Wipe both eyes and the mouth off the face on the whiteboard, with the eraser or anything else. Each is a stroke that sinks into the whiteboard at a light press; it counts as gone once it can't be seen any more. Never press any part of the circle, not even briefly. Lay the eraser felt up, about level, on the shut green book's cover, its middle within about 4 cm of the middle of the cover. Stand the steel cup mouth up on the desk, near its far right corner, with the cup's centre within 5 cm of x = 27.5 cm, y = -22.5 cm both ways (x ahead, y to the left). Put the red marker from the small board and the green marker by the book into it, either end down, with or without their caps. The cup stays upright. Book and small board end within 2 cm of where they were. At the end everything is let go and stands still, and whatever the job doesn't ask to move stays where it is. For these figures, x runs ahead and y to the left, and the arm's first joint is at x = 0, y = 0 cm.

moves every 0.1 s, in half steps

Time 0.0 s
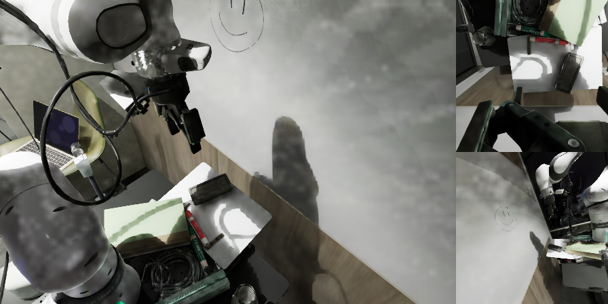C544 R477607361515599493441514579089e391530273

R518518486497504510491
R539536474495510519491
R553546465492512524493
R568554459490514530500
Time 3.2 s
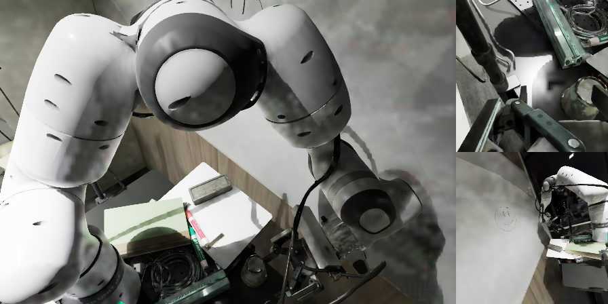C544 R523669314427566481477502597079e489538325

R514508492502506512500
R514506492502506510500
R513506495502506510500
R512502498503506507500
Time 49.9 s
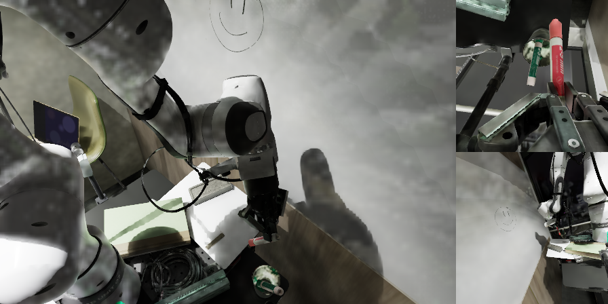C544 R524648329520588456576515564016e436511311

R527498504479496491490
R529496502477496490490
R529498504475496490490
R526498507477496490490
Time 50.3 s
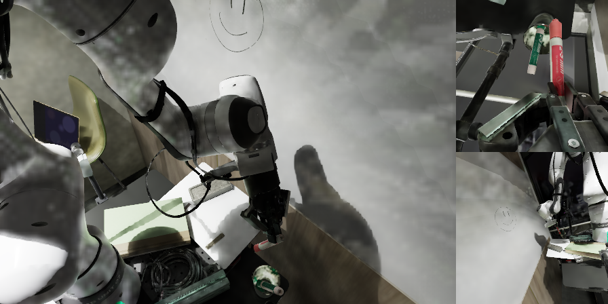C544 R526646327525581447575518563016e437511313

R522502513484498493490
R517506517490498495490
R515506516493498498490
R513506516493498498490
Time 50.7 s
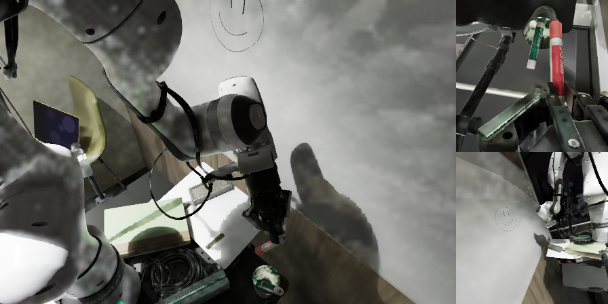C544 R528646326527579445575519563016e439511314

R513506516495498498490
R510506515
R507506512
R503504507
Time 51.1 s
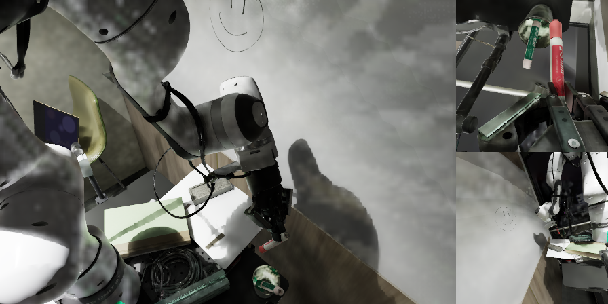C544 R529647328528578443575519563016e442512315

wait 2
R497496499
R497496497
R497496497
R497496497
R497496497
R497496497
R497496497
R497496497
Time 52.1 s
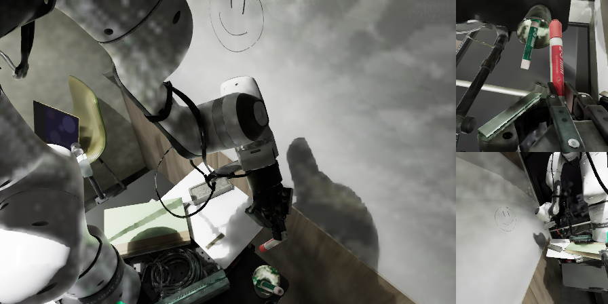C544 R529647329528577443575519563016e443512316

R497498497
R497500497
R497502497
hold
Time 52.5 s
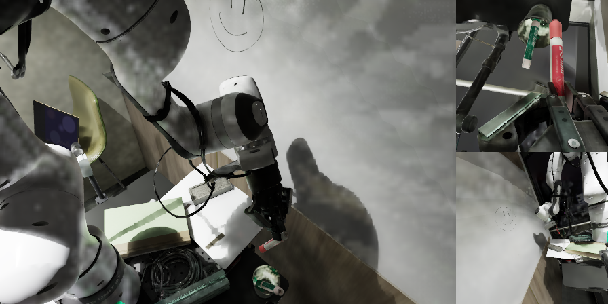C544 R529646328528577443575519563016e442512315

hold
hold
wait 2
R505500479493500488490
R509498456488500475490
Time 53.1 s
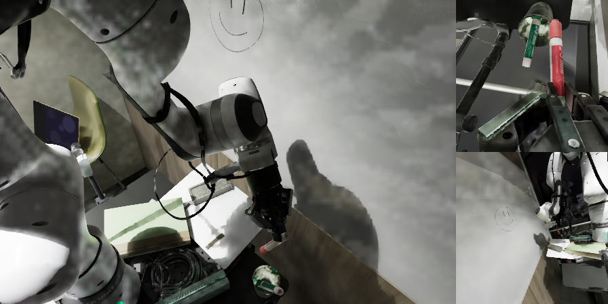C544 R530646327531576442575518563016e442512315

R508510439483500466490
R504522434482500464490
R499546453488502475490
R497568475495502487490
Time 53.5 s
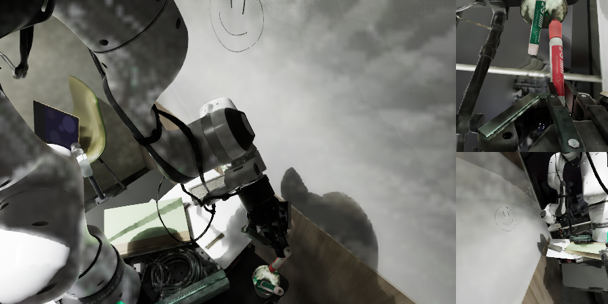C544 R530648319543564437577511563016e444512316

R501562491
R504566499
R505562502
R508560503
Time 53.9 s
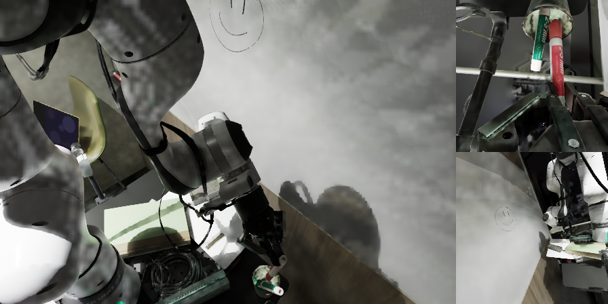C544 R528656318544563436577510563016e450514318

R510552505
R510548503
R510542503
R508540503
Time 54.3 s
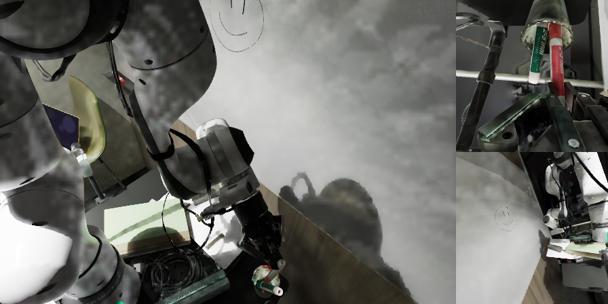C544 R528660318544563436577510563016e455516320

R505538502
R505536502
R505536502
R505532502
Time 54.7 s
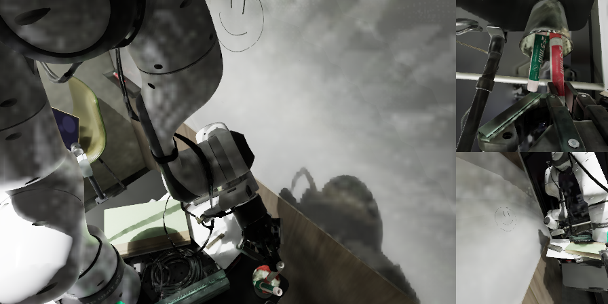C544 R528663318544564436577510563016e458517321

R507526502
R507522502
R507518502
R507516502
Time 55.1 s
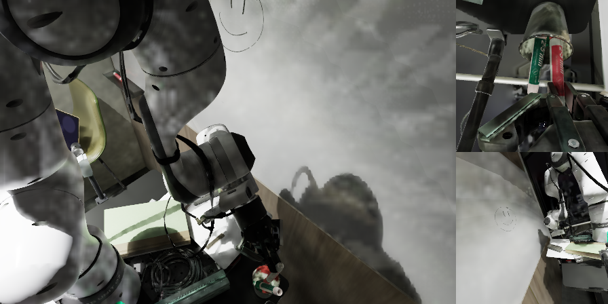C544 R528664318544564436577510563016e460517322

R507516502
R507514502
R504512500
R504506499
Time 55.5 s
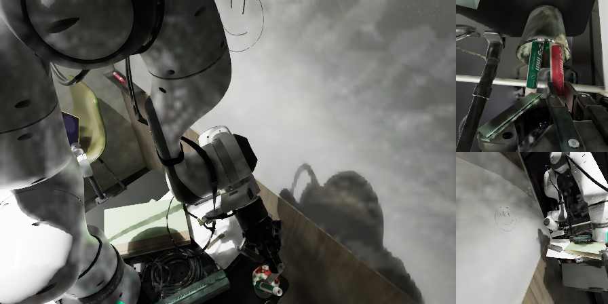C544 R529666318543564436578510562016e462518322

hold
hold
R498496501
R497496503
R497496503
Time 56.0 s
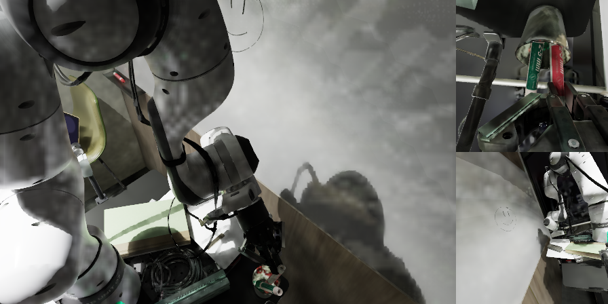C544 R529667318543564436578510562016e463519322

R496496501
R497496499
R497496499
R497496499
R497496499
R497496499
R497496499
R497496499
R497498499
hold
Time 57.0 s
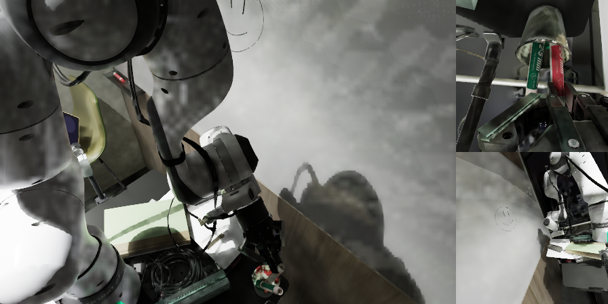C544 R529666319543564436578510562016e462519322

hold
hold
hold
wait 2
R500500500500500500519
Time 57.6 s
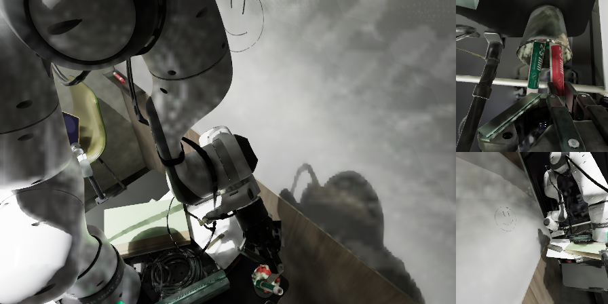C544 R529666318543564436578510562016e462518322

R500500500500500500519
R500500500500500500519
R500500500500500500512
hold
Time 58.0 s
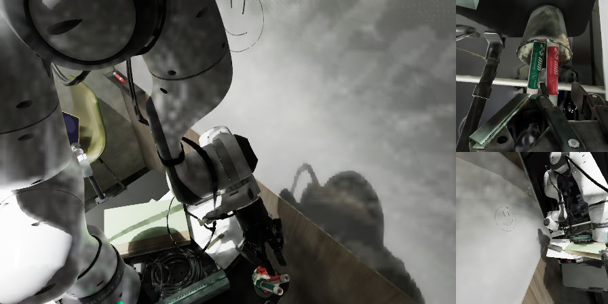C544 R529666318543564436578510562036e462518322

hold
hold
hold
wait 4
R488476520503494507500
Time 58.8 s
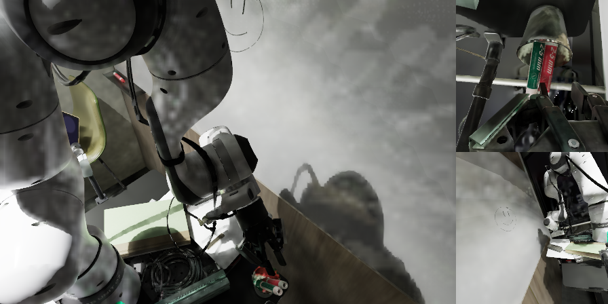C544 R529666319543564436578510562036e461518322

R476452537506488515500
R464446557510478526500
R458446570515470533500
R457456572517466538500
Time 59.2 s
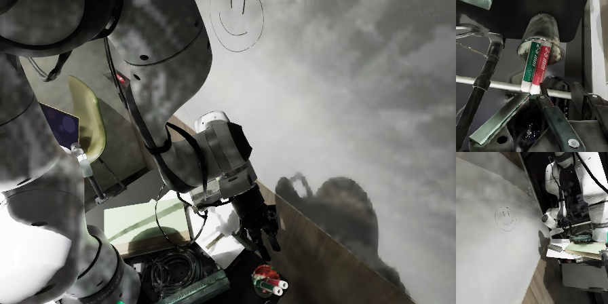C544 R525660326541571443570515569036e452515319

R458466570518464540500
R459476572518464540500
R462482573518462540500
R461484575518462540500
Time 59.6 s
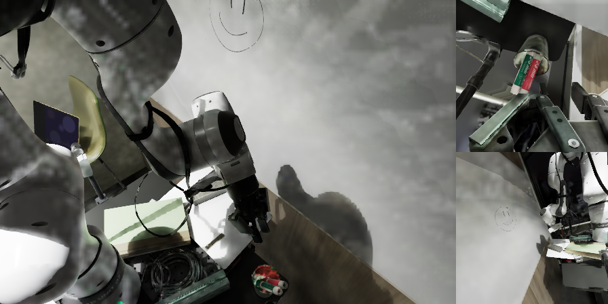C544 R520657336535582455554521581036e441512316

R461486575518462540500
R461488575518462540500
R462490575520462540500
R462494575520462540540
